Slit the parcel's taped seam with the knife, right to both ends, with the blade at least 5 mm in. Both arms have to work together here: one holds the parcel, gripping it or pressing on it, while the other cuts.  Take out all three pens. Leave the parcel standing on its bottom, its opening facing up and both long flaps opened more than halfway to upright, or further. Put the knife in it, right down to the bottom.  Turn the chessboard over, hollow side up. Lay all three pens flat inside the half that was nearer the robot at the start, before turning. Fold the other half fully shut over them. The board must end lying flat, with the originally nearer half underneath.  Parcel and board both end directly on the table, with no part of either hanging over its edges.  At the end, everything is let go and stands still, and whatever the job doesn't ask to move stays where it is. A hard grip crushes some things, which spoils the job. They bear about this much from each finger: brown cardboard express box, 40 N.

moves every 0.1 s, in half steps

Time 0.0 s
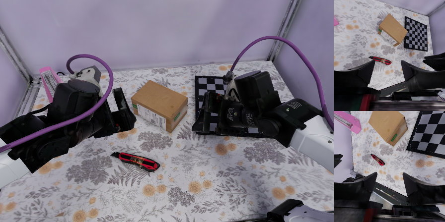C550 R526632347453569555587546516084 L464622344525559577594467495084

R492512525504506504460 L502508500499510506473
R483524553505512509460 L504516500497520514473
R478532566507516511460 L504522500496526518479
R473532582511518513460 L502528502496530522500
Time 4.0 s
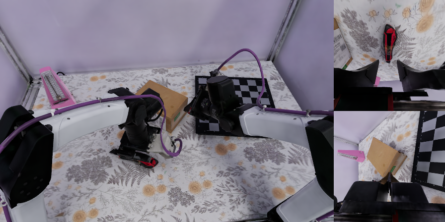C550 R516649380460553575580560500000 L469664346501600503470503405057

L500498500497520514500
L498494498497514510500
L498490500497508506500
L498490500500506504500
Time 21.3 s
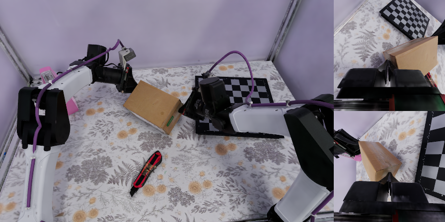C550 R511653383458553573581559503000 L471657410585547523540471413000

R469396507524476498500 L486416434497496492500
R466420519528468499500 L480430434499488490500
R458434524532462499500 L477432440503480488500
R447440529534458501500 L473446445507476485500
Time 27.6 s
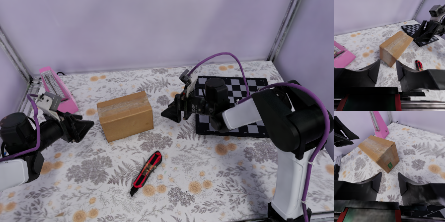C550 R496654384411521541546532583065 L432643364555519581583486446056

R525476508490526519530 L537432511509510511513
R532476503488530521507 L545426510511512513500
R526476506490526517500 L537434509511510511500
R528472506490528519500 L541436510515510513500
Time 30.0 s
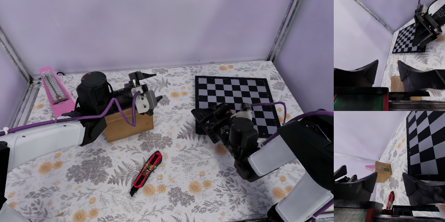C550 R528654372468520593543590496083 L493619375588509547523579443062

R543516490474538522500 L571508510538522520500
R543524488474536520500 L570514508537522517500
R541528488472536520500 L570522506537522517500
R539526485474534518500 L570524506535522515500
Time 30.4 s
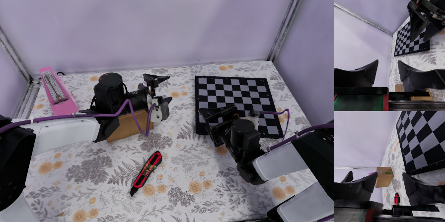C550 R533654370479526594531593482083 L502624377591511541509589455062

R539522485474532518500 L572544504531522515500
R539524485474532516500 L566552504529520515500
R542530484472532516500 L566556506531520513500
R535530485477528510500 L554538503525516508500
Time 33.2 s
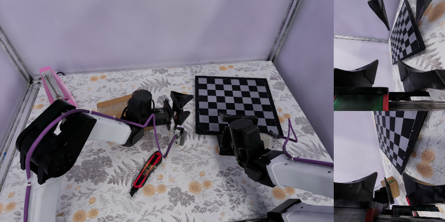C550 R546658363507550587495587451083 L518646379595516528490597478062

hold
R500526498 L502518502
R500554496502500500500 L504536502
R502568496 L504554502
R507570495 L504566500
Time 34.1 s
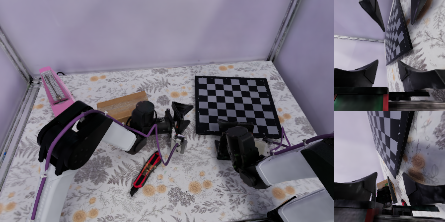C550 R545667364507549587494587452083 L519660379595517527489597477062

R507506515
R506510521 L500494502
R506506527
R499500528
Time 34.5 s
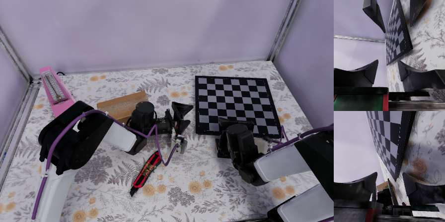C550 R547669366509550586494587451083 L519659379595516528490597477062

R496500518502494500500
R495502516500494500500
R495500516500494500500
R496502520500494498500
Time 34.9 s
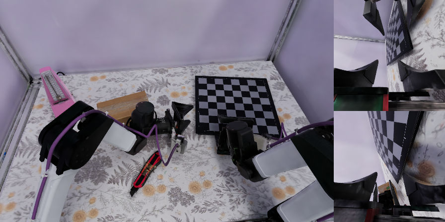C550 R546668370509549587493587452083 L519659379595516528490597478062

R498504518500494498500
R497508510500494498500
R497506506500494498500
R496502504500494500500
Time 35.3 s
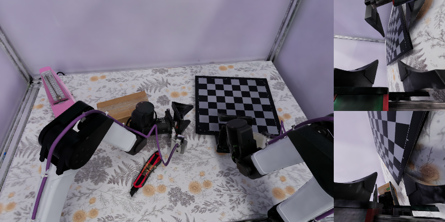C550 R547668371509549587494587451083 L519659379595516528490597478062

R496502504500494500500
R498502504
R498502502
hold
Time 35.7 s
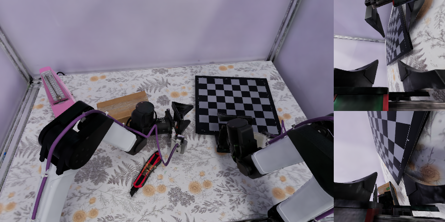C550 R547668372507549587494587451083 L519659379595516528490597478062

hold
hold
hold
R500492498508500499500
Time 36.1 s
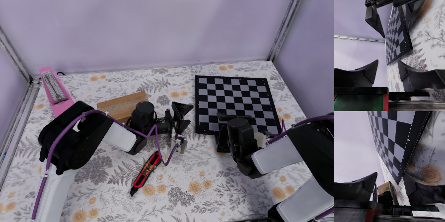C550 R546669372507549587495587451083 L519659379595516528490597478062

R500484496516500499500
R501474494524500498500
R501466490530502499500
R503450492532504497500
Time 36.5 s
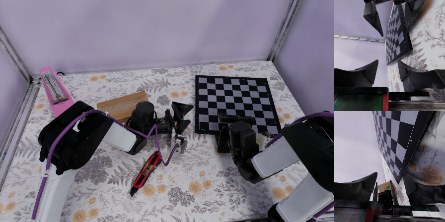C550 R546667371506542590496591458083 L519659379595516528490597478062

R502436496534504497500
R502420500536504499500
R501404506540504502500
R499390508546504504500
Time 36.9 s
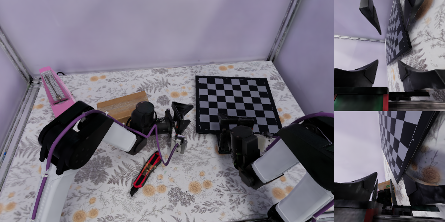C550 R547665370506536593501593464084 L519659379595516528490597478062

R499378510550506506500
R501392510543506508500
R503410508535506509500
R504426504529506509500
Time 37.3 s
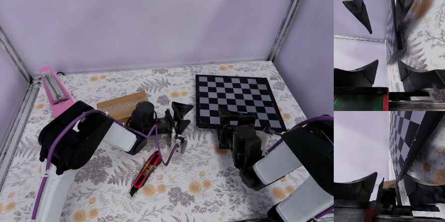C550 R546658371506527596502596473084 L519659379595516528490597478062

R504438502525506508500
R504442502523506510500
R506444503521506510500
R504448502519506510500
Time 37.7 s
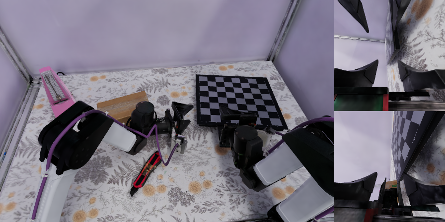C550 R547656371507523597502597476084 L519659379595516528490597478062

R502458502517504510500
R498474502511502507500
R496492500
R496504500
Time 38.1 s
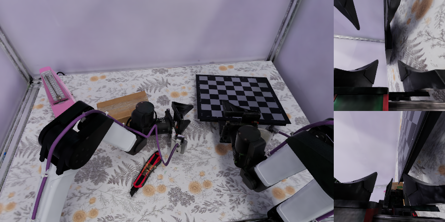C550 R547649372509515598498599485084 L519659379595516528490597478062

R494508499
R494510499
R494510499
R496510500
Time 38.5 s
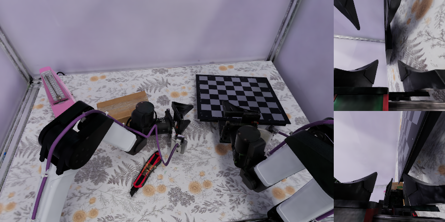C550 R547650372509515598498599485084 L519659379595516528490597478062

R496508500
R496504500
R496502500
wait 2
L517506510
L534510519502502500500
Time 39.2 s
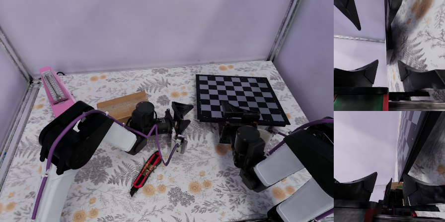C550 R547650372509516598498599484084 L520659380595516528490597478062

L550512523
L555510519
L547508512
L531504509
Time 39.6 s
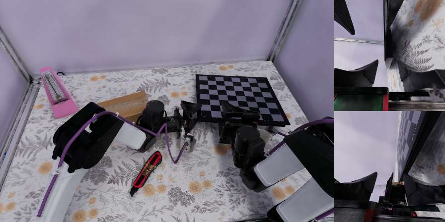C550 R547650372509516598498599484084 L528661382595515527490597479062

L525502510
L519504510
L521504510
L522504506
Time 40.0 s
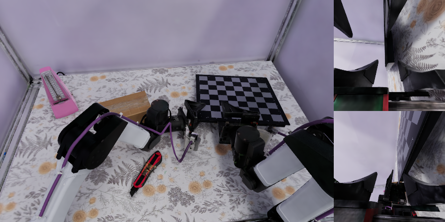C550 R547651372509516598498599484084 L531662383595515527490597479062

L522504506
L521502508
L521502508
L516500505
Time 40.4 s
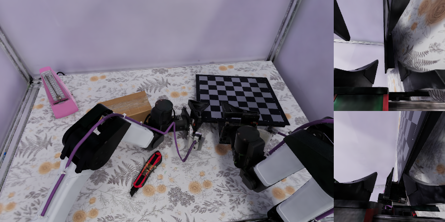C550 R547651372508516598498599484084 L534662384595515527490597479062

L510502503
L504500502
L502498504
L502498504
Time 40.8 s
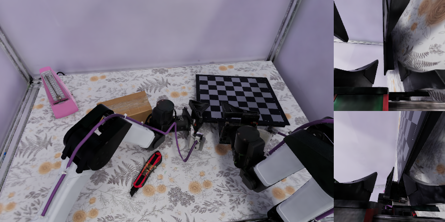C550 R547651372508516598498599484084 L535662384595516527490597479062

L502498504
L502498504
hold
hold
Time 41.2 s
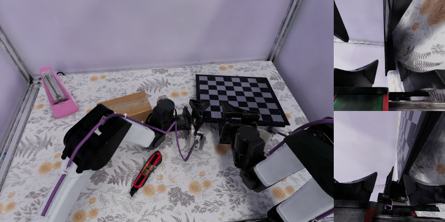C550 R547651372508516598498599484084 L535662384595516527490597479062

hold
hold
hold
hold
hold
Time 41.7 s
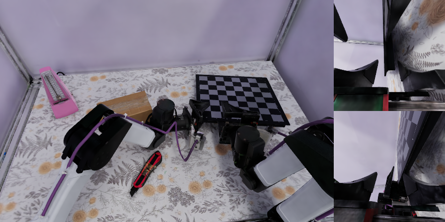C550 R547651372508516598498599484084 L535662384595516527490597479062

L500498500500500498460
L500498500500500498460
L500498500500500498460
L500496500502500498476
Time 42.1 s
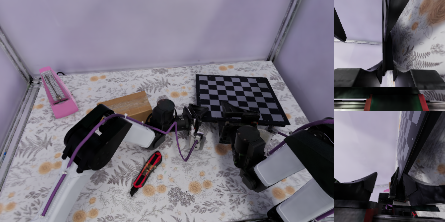C550 R547650372508516598498599484084 L535663384595516527490597478024

L500498500500500498477
R500508500 L500504498498500500479
R500508500 L500504498498500500479
R500508500 L500504498498500502479
R500508500
R500508500
R498512476
R496518453
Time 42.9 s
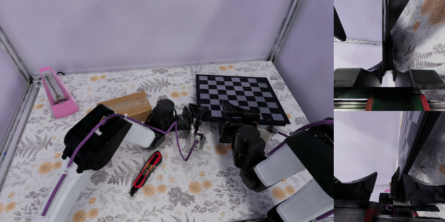C550 R546649371507515599497599486084 L535662385595515528491597479022

R476520438495490493500 L501474506484500501490
R466524433491482489500 L503446514472500499490
R473526447489484487500 L503436516466500501490
R466542455484480480500 L502414518456498500490
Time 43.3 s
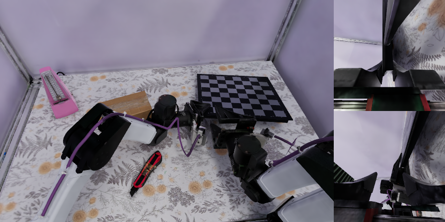C550 R538645364496509600495599491084 L537658386595516527491596474022

R458562456478476472500 L499400514448500499490
R459568460477476470500 L497406512452500500490
R450566457477470468500 L495400516446500499490
R438570452475462464500 L492396517442498499490
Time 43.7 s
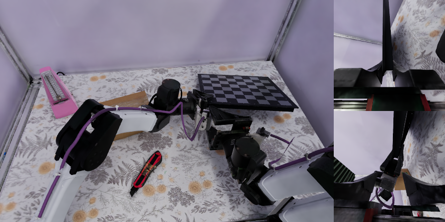C550 R533640362491505599495600494084 L539649390595521524490591460022

R436588450472460459500 L493404513446498497490
R416618430464446449500 L491392513438494496490
R426650431457448442500 L490410505446492495490
R430664431453450438500 L490422503452490496490
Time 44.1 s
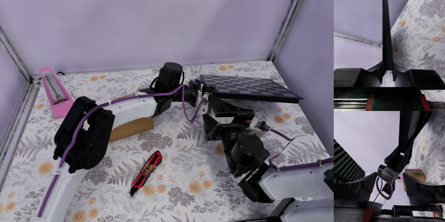C550 R529629361488494599488599504085 L539642393595526518487584448022

R432688432448448431500 L486438501460488494490
R455686446450460433500 L488454497472488495490
R466636451463468446500 L490440501464490499490
R479582462477478466500 L490444501466492501490
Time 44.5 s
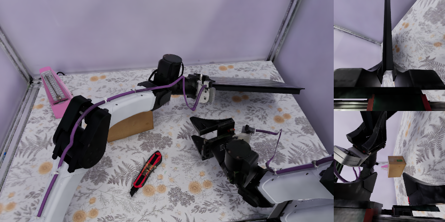C550 R520647354468517593513598487084 L539636395594526520492578438021

R464564449483470468500 L493426491454492502490
R455544442486464473500 L496428474452494502490
R466536453490472477500 L499444472462498501490
R466532451492472477500 L499450448462498501490
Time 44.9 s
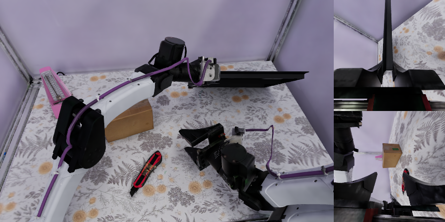C550 R513650346454523586523596486084 L538627395593531520496564423021

R464530449492472477500 L498456428464500501490
R464528449494472477500 L499456420464500501490
R463520446494468479500 L499454396460500500490
R463522446496468480500 L503456382462502499490
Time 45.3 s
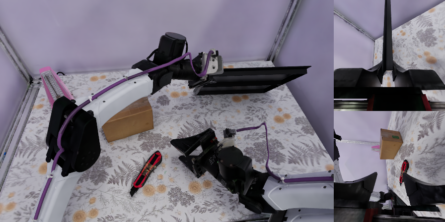C550 R506651338442527577530595489084 L537623388592534521500553415021

R466524451494472479500 L506464388468504499490
R467522443496468480500 L507468382472506497490
R471520439496468478500 L507472380476506496490
R477518444498470480500 L504478392480506496490
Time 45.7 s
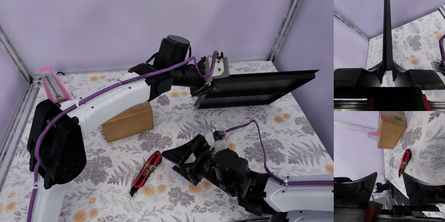C550 R500651330431531566537593495084 L537620375591537520502543410022

R479518438498468480500 L504476388478504494490
R484522434498468480500 L506476386478504494490
R487522439498470480500 L505480396482504494490
R488516435500468480500 L506478390478504494490
